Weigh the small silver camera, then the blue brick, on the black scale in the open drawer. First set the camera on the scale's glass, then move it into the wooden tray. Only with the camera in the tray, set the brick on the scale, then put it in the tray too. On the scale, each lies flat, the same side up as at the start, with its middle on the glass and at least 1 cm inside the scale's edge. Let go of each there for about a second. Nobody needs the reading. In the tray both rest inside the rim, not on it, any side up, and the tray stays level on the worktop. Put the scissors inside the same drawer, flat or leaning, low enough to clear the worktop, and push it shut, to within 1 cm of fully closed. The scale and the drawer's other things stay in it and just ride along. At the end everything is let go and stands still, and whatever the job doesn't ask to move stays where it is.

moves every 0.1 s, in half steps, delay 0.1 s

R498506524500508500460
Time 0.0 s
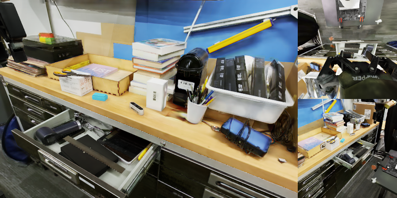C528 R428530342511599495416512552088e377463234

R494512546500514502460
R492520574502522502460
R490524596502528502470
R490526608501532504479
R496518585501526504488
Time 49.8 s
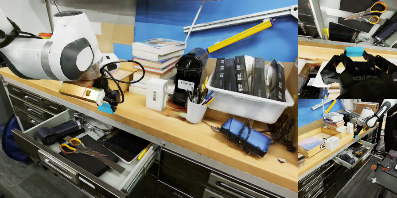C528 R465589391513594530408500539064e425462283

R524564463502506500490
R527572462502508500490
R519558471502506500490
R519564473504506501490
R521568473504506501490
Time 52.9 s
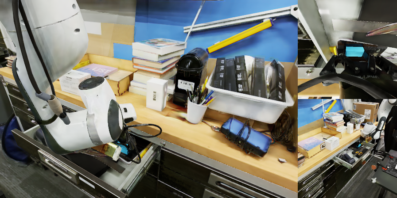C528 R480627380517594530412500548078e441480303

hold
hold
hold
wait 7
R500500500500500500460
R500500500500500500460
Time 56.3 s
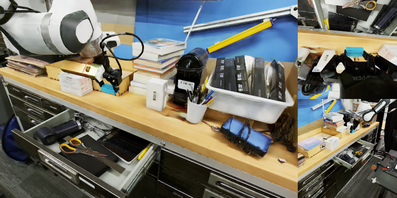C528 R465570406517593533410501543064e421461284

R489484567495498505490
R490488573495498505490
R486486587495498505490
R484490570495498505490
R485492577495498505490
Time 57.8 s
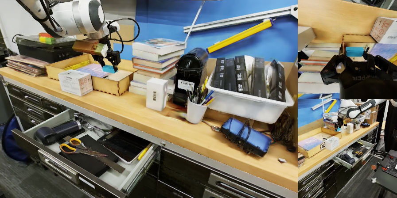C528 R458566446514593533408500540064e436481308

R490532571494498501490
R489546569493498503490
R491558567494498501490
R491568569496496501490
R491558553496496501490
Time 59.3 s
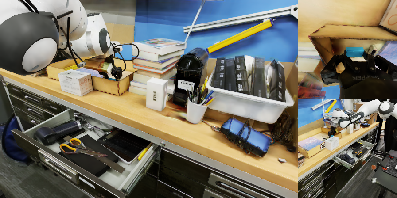C528 R456590465513594531408499540064e436506328

R493520505
R493520505
R493522505
R493518505
R493514505
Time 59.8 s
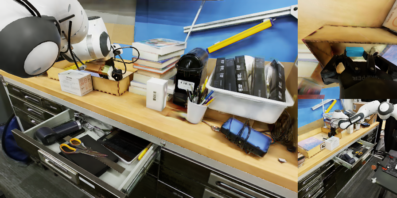C528 R456594465513594531408499539064e436507328

R493510505
R493508505
R493508505
R493508503
R494508501
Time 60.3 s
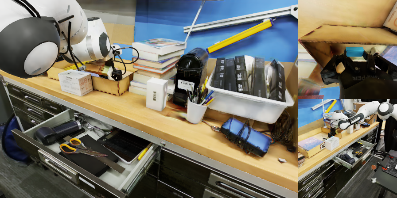C528 R456594466513594532408500539064e436507329

R496508499
R496508499
R496508499
R498502500500498500516
R500498500500500500516
R500498498500500500516
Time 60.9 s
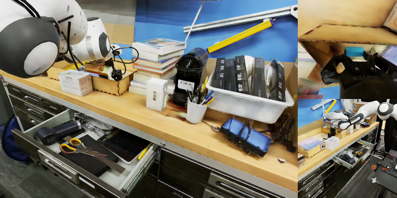C528 R455594466514594532408501538070e435508329

R500496500500502500510
R500468498
R500440498
R497402483498502502500
R492370464493502503500
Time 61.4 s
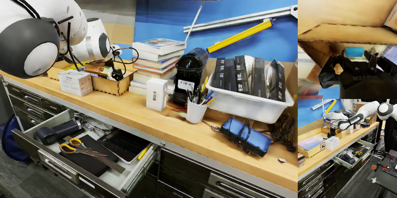C528 R456593467514594532408500539080e435507329

R483374434489502502500
R477390409487502504500
R472416386485502504500
R477450395486502502500
R475470384486502500500
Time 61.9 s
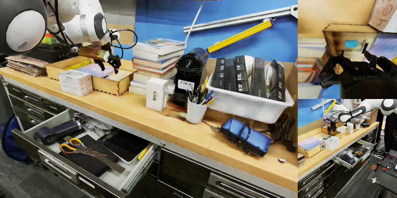C528 R453575462511594532408498540080e434496323

R470482375486504500500
R463484366486504502500
R470482386490506500500
R471484384492506501500
R467488379492506499500
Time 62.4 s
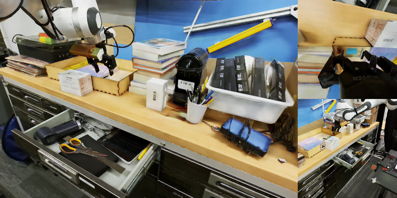C528 R450573448509596526408498539080e434485314

R463494370492508501500
R470494388492508499500
R470496386492508497500
R469500383492508497500
R464504374492508499500
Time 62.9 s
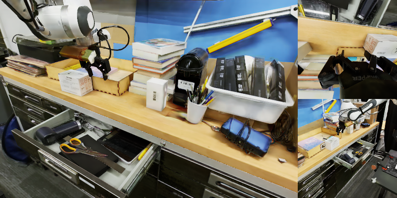C528 R445574434508597522408498540080e431475305

R472502390494506497500
R474504388492506497500
R473508384492506497500
R470512375492504497500
R477508393493502495500
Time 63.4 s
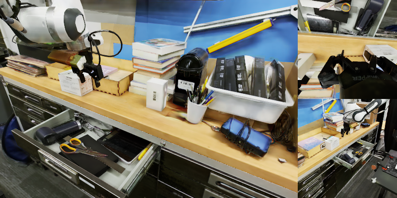C528 R440577419505598519410496543080e426468297

R478510389493502493500
R476514387491502494500
R474518378491502494500
R481514395493500493500
R483518394493502491500
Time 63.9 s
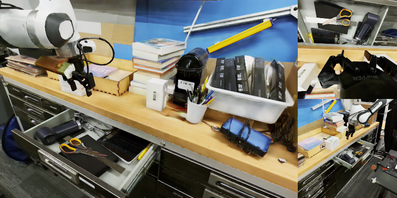C528 R435580405503599516411495545080e418462290

R482522390491502492500
R479528381491502492500
R486520398491502490500
R489522395491502490500
R487526392491502490500
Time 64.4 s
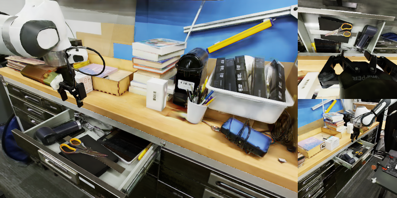C528 R431585392501599513411495546080e408458285

R485532384491502492500
R488528401491500490500
R486530400491500490500
R486532398491500490500
R484538390491502492500
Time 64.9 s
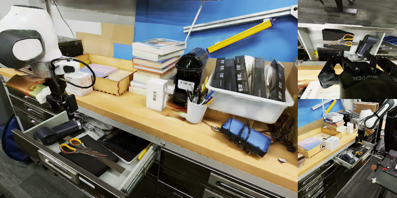C528 R427590378500600510412495547080e398457281

R491530405493502493500
R492532403493502493500e447496465
R490536401493500493500e453498466
R485542394491500494500
R488534411493500495500
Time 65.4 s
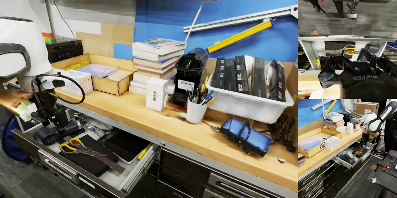C528 R423597365499600507412496548080e393456278

R492542416493502493500
R494550416493502493500
R490562411493502495500
R490550427492502497500
R488562439494502499500
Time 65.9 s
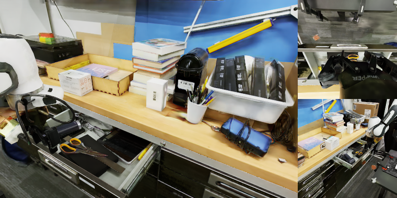C528 R421606353500600504413498549080e393456277

R490574452494502499500
R491588454494502499500
R493592468494504501500
R492590485497506504500e663544566
R501572506499506504500e636546559
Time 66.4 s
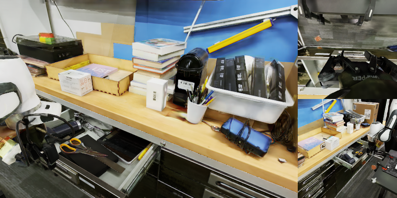C528 R421617347502600501412501547080e406458284

R510556526502506502500e607544554
R516538539502506500500
R518520550504504499500
R522506552507504495500
R524500553509502493500
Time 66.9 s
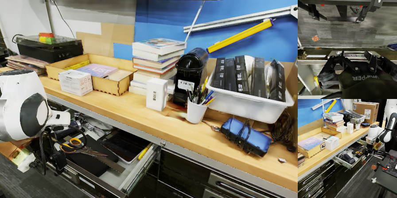C528 R424626352501600503413499549080e423465292

R537494571516502488500
R548492587520502487500
R539490573516502488500
R543490580518502489500
R547490585520502487500
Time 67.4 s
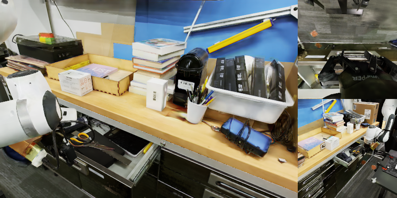C528 R430626363506599511413500549080e426468298

R542492576518502489500
R545492584520502487500
R548492591522502487500
R543492582520502489500
R548492589520502489500
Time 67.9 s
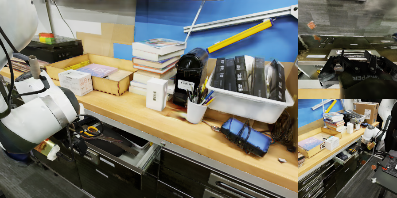C528 R437626375513597522413500549080e426472304

R551492594522502487500e506530537
R545490584520502489500e507526532
R548490591520502491500
R549490593518502491500
R545490584515502492500
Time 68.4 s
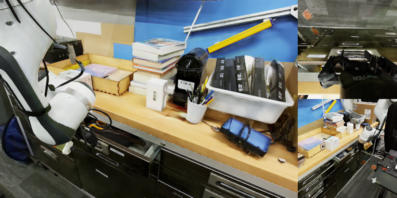C528 R444626387518593531413500549080e428477310

R543490582513502494500
R538490575511502494500
R534490566509502495500
R529490558507502497500
R521490544507502497500
